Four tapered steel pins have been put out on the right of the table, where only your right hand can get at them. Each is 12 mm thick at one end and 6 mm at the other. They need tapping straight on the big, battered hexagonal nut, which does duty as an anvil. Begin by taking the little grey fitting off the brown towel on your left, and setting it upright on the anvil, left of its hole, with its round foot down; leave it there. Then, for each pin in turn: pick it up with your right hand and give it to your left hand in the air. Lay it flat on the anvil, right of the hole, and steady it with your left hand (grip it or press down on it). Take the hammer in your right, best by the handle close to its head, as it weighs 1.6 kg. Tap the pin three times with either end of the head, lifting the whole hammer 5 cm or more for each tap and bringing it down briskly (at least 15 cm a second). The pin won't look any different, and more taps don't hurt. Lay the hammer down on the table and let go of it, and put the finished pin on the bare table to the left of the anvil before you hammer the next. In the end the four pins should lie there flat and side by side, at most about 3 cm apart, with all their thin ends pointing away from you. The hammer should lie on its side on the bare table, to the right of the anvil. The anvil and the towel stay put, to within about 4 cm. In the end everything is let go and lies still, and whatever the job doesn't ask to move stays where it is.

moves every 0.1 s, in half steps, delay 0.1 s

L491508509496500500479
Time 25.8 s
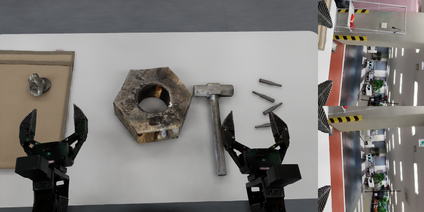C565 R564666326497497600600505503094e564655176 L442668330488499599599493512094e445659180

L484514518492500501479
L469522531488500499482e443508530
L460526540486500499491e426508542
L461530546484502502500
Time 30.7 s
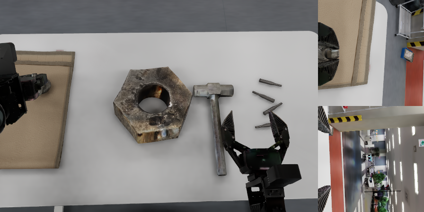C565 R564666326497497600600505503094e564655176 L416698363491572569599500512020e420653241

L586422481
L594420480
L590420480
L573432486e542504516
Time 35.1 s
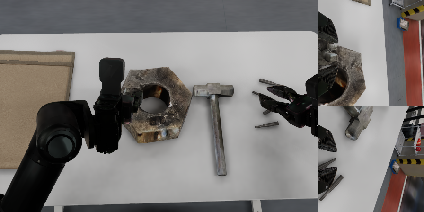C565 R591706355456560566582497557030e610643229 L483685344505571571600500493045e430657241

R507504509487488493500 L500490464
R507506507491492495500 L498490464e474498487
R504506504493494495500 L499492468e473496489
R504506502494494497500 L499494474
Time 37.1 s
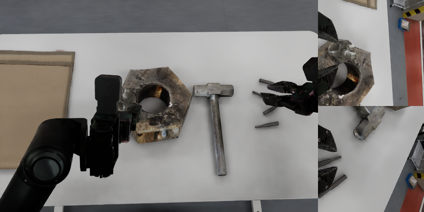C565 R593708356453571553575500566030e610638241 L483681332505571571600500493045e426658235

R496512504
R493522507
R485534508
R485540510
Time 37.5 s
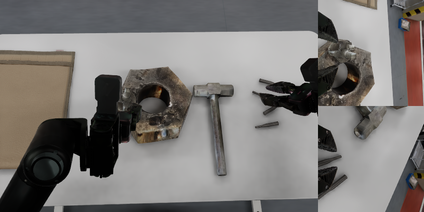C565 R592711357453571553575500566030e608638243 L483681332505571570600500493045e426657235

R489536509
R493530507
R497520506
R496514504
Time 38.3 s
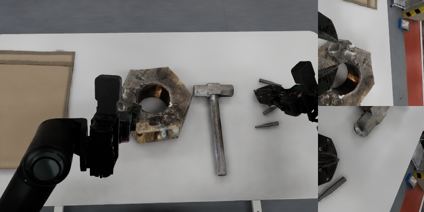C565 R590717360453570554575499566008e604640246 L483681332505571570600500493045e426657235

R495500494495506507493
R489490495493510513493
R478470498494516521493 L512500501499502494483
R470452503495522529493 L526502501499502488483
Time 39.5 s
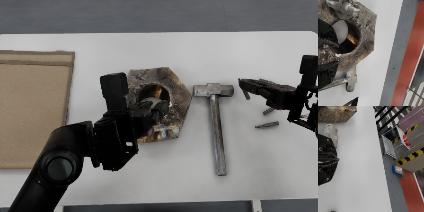C565 R570698361445551566581551529008e596649240 L510683334541564565589455488029e430659233

R454458507493524531493 L552502537495502468500e507492525
R457456509493524531493 L555498543494502466500e503488532
R456458507493526533493 L551502541495504470500
R456456507493526533493 L554496539495504468500
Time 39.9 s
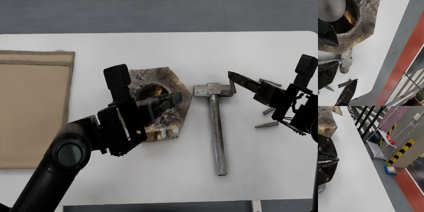C565 R560690363447544572572569511008e584655238 L521683342556555562576436489029e433658238

R454454505493524531493 L550486537495504468500
R458454504495522527493e442518488 L542478536495502470500e508486533
R474468505498514518493e480510484 L523482526498500480500e493486527
R472476501496512517493 L526478521498502480500
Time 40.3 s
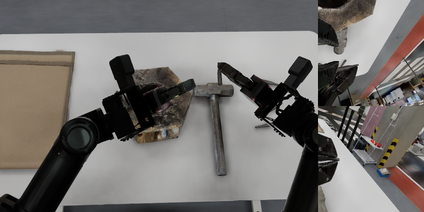C565 R552682364450537578558581499008e571659237 L529679348567545559561421490029e436657243

R456466503494516523493 L539466524495504472500
R454460503496516523493 L533464527497504474500
R472472501495514515493 L520472522498502482500e497484526
R484488498497506506493 L509488509499500492500e490488517
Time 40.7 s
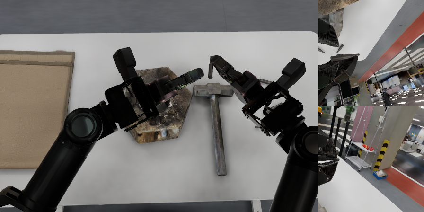C565 R545675365454533582546588490008e565661234 L536673352576534556546412491029e438655247

R489498495 L504498502
L504500498
hold
hold
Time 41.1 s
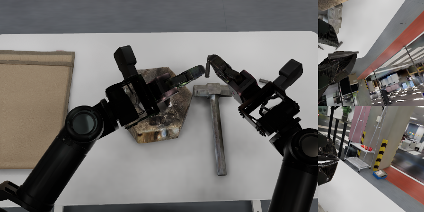C565 R543675365454533582546588490008e566661233 L536673353576533556546412490029e437654249

hold
L506500501492498501500
L510500503484496502500
Re529500491 L516500502484496502500
Re539500490 L518504502486496503500e504486522
R496508496 L518506500492498501500e492486519
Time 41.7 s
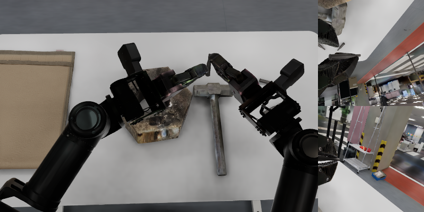C565 R544675365454533583546588490008e568661232 L539674353573540555547412502029e440653251

R496504498 L514508499
Re537496492 L506510497500500502472
R502498502e549496489 L502506500500500502471
R498508496 L502502500500500500480e489492507
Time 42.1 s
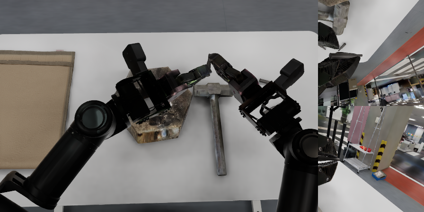C565 R544675365454533583546588490008e572661231 L541674353573541554548412501013e439651253

R496504498 L498504500500500500488e487492507
R496500498500498500523 L498502500500500502488
R498498498500498502523 L498500500500500500488
R500498500500500502519
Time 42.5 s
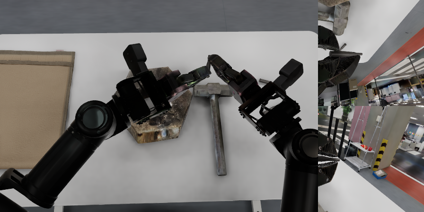C565 R543675364453533582546588490022e575660231 L541675353573541554548412502013e437651253

R506502501500502500508e521496494
R516498498501500494500e540492494 L486502497503504508490
R528494495501498488500 L472500497508510517490
R537494488502498482500 L463510490512514523490e450470523
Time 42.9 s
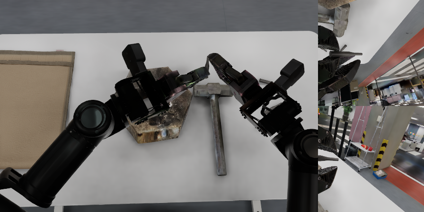C565 R546675364454535582549587490029e580659229 L538676352573544553553415498013e434649254

R538500480502498478500 L466526481515516527490e450472517
R529524467501498474526e547492465 L467540473515518529490
R514542458503498472526e541494451 L469536471513520529490
R499556448501496470520 L465536474513518529490
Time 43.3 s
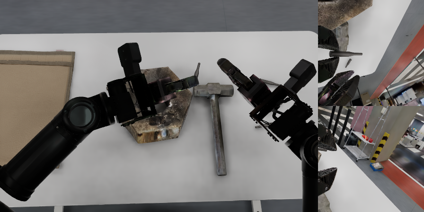C565 R552679359461542582565576492047e586658224 L531682348569553549567428483013e426645256

R495554448501496472507 L467536473515518529490
R499550452501496472500 L467538471515518527490
R499552450501496472500 L467538471513518527490
R499550450501496472500 L474528479513518529490
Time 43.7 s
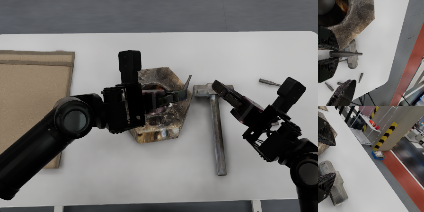C565 R553691349469549581580560494053e590658215 L523691343563561547577445468013e421642257

R497546454501496476500 L484518484513518527490
R495528470503496486500 L493506493510512515490
R496522476502496484500 L493506495510512517490
R500522478501496476500 L493508495510514523490
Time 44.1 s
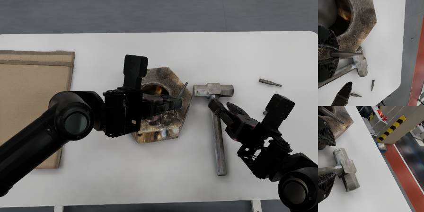C565 R554698342476553581588547496053e591658208 L520694340558567546581460457013e419639259

R494516481500496484500 L498500498508510517490
R493508491502498484500 L502500500510512517490
R500506498501498476500 L500508500513516525490
R492506501501496474500 L502508498513518527490
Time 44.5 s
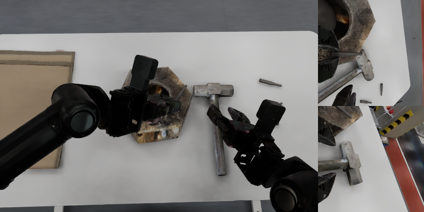C565 R554702339484556581595532497053e592657208 L520695340552572546581476447013e421636263

R495502507503494472500 L500508500513518527490
R492506505503494474500 L496510502513514525490
R492506505504496477500 L498510502510512521490e520494514
R492510505502496482500 L500512500506510515490
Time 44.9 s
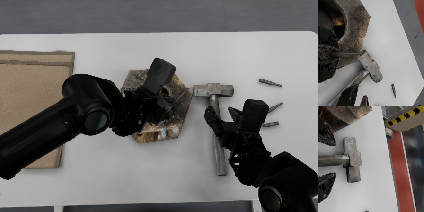C565 R554703340493557582599513500053e593657210 L520697340544577547577495437013e424633267

R494512505500496484500 L502510500503506510490
R496510504501498488500 L498510502503502506490
R496510504501498490500 L498512500
R496510504499498494500 L496512500502502502490
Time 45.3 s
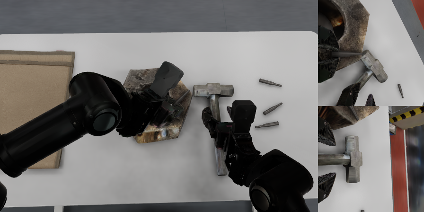C565 R554706341497557582600502502053e592657213 L520698340542578547576499435013e426633268

R496506504500500496500 L498510500
L498510496
R496500500 L498508496
L496508496
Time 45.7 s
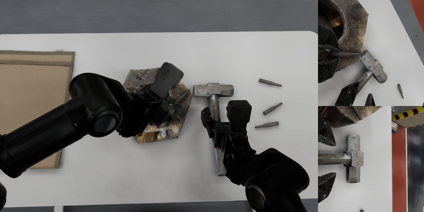C565 R554707341499558582600500501053e592657214 L520699341542577548575500434013e426633268

L496508496
L496508496
L498508496
L498506496
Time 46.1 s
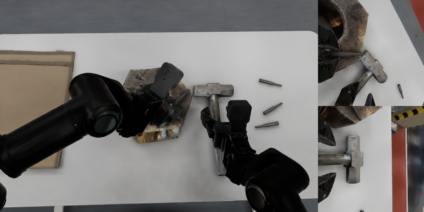C565 R554707342498558582600500502053e592657214 L520699341542577548575500434013e426633268

L498506496
L498506496
L498504496
L498504498
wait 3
R498516504 L498504498
R499532508 L500506498
R497542508 L500506500
R497542510 L500504500
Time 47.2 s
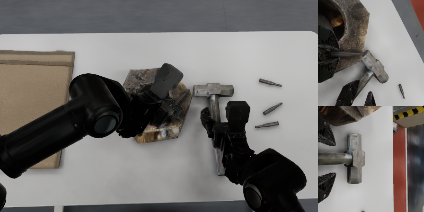C565 R554712343499557582600500501053e591658215 L520700340542577548575500434013e426633268

R497532508 L500504500
R496522504 L500504500
R496510504500498500460 L500504500
R496504502500498500460 L500504500
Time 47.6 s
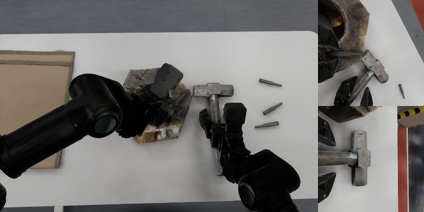C565 R554716344499558582600500502046e590658216 L520700340542577548575500434013e426633268

R498500500500500500460 L500504500
R500500500500500500470 L500504500
R500500500500500500470 L500504500
R500500500500500500470 L500504500
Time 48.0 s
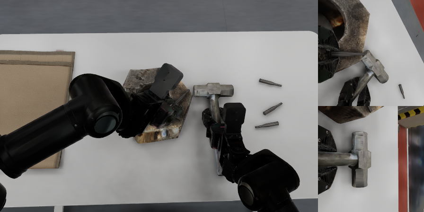C565 R553716344498558582600500502030e590658216 L520700340542577548575500434013e426633268

R500494500 L500504500
R500488500 L500504500
R500470500500500504490 L500504500
R500454502501500508490 L500504500
R499430510502498518490 L500504500
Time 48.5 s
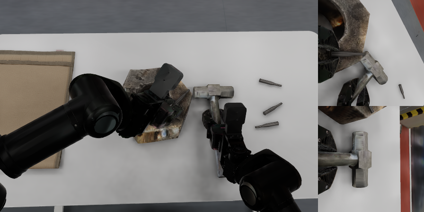C565 R553716342497561579600502502030e591658216 L520700340542577548575500434013e426633268

R500406520505498528490 L500504500
R501388526508498533490 L500504500
R503388526508498535490 L500504500
R496400519506498536490 L500504500
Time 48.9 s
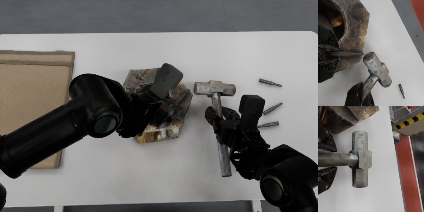C565 R552704341482562577597523504030e594656215 L520700340542577548575500434013e426633268

R492408515504498536490 L500504500
R481416510504496540490 L500504500
R475422509504496540490e488506497 L500504500
R472428505502498540490e484508498 L500504500
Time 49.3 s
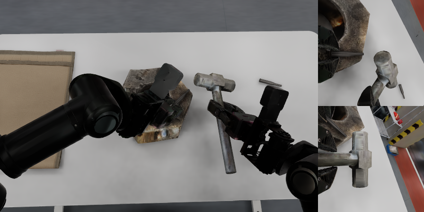C565 R549694340465558574588547505030e595656214 L520700340542577548575500434013e426633268

R470432503502498542490 L500504500
R472432503502496542490 L500504500
R472436501500496542490 L500504500
R470434501500498542490 L500504500
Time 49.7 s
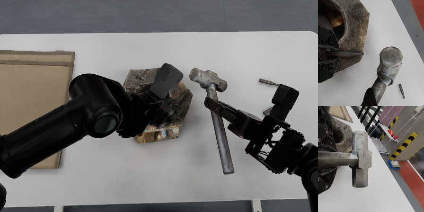C565 R543687338449549570572569504030e593657213 L520700340542577548575500434013e426633268

R470430503503498544490 L500504500
R468428501503496544490 L500504500
R470432499503496544490 L500504500
R468432499503496544490 L500504500
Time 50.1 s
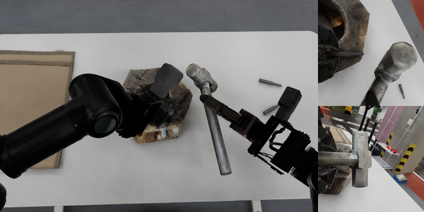C565 R537680336436536568551586502030e591658213 L520700340542577548575500434013e426633268

R468426499503496544490 L500504500
R468428497501496544490 L500504500
R472428499502496542490 L500504500
R482438504505498530490e504498504 L500504500
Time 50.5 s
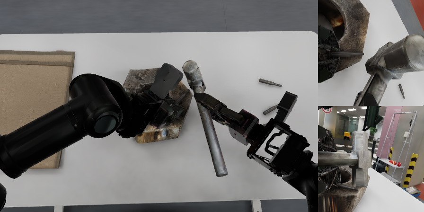C565 R531674333427521565527596499030e588659213 L520700340542577548575500434013e426633268

R486442503507498525490e510496503 L500504500
R484444500505498526490 L500504500
R477448496505496526490 L500504500
R482450498504498522490 L500504500
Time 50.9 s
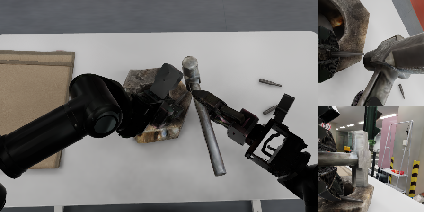C565 R528670333424513564515599498030e588659213 L520700340542577548575500434013e426633268

R486450501506498519490 L500504500
R488448501506498519490e508496503 L500504500
R488452499504498522490e510496503 L500504500
R488448499506498521490 L500504500
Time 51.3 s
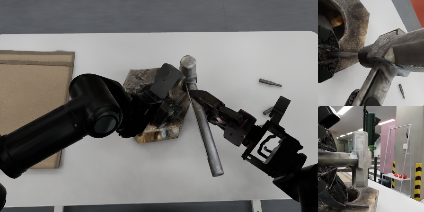C565 R527668332423507564507600497030e588659213 L520700340542577548575500434013e426633268

R490458499506498515490 L500504500
R496460502507498509490 L500504500
R496458502507498509490 L500504500
R496458502507500509490 L500504500
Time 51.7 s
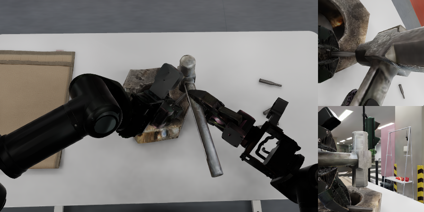C565 R526668332422506563504600496030e588659213 L520700340542577548575500434013e426633268

R496456504509500509490 L500504500
R496456504509500507490 L500504500
R498466502507500505490 L500504500
R500478502 L500504500
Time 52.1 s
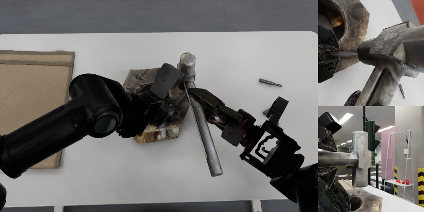C565 R525664332422502563501600499030e588659213 L520700340542577548575500434013e426633268

R502490502 L500504500
R500494502 L500504500
R500494502 L500504500
R500496502 L500504500
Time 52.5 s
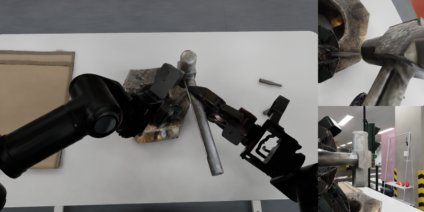C565 R525663332422501563500600499030e588659213 L520700340542577548575500434013e426633268

L500504500
L500504500
L500504500
R506528497 L500504500
R512558495 L500504500
R510574495 L500504500
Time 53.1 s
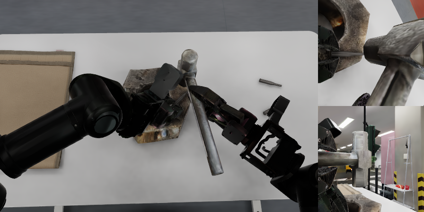C565 R527668332423499564500600501030e588659214 L520700340542577548575500434013e426633268

R502564496 L500504500
R496560496 L500504500
R496574498 L500504500
R498588496e506496517 L500504500
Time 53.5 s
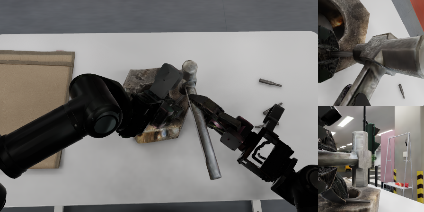C565 R527678332423499563500600501030e588659214 L520700340542577548575500434013e426633268

R498526496e511496505 L500504500
R498468496 L500504500
R500440496 L500504500
R502426496 L500504500
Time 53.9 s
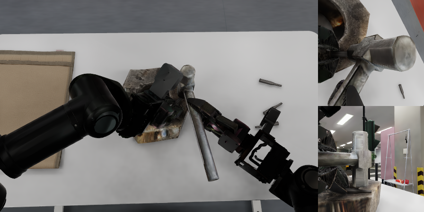C565 R526675332423500563499600500030e589658214 L520700340542577548575500434013e426633268

R502430496 L500504500
R502436496 L500504500
R502494498 L500504500
R504552498 L500504500
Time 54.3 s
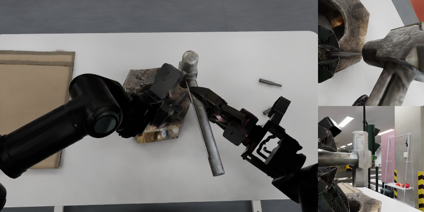C565 R526661332423497563498600502030e590658213 L520700340542577548575500434013e426633268

R502580496496500496490 L500504500
R497562494 L500504500
R496556498 L500504500
R496574500 L500504500
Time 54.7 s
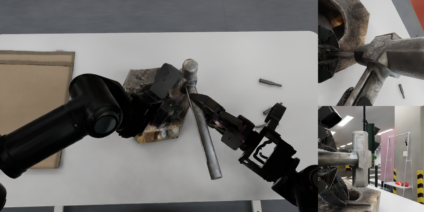C565 R527673332423498563499600502030e589658214 L520700340542577548575500434013e426633268

R498590496 L500504500
R498528496 L500504500
R498466498 L500504500
R500438496 L500504500
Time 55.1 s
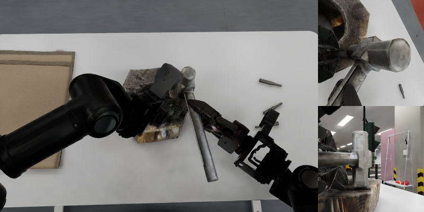C565 R527679332423501563500600500030e589659215 L520700340542577548575500434013e426633268

R500424496 L500504500
R500430496 L500504500
R500436496e515494492 L500504500
R500494496e512496499 L500504500
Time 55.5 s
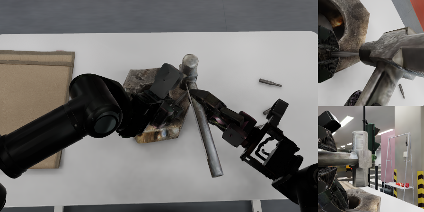C565 R527663332423499563499600500030e590658213 L520700340542577548575500434013e426633268

R500554496 L500504500
R497584494493498495490 L500504500
R498562496494498499490 L500504500
R498552500 L500504500
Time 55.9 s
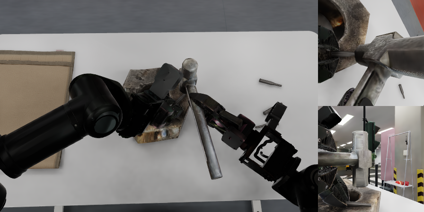C565 R527672332422500563500600500030e590658214 L520700340542577548575500434013e426633268

R498574498 L500504500
R498592496 L500504500
R498528496 L500504500
R500466500 L500504500
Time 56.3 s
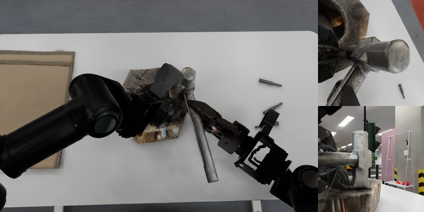C565 R527681332422499563499600500030e590658215 L520700340542577548575500434013e426633268

R500440496 L500504500
R514446497503502488490 L500504500
R528472497503502476490 L500504500
R537508504502504466490 L493494491
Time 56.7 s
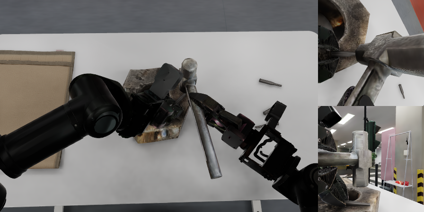C565 R528671332423505563507600501030e592657214 L520700340542577548575500434013e425633267

R535524512504506461490 L486482483498496500490
R533536513504506459490 L477468470498492498490
R533536511504504459490 L474452465501492494490
R536532514506506459490 L472450461503488490490
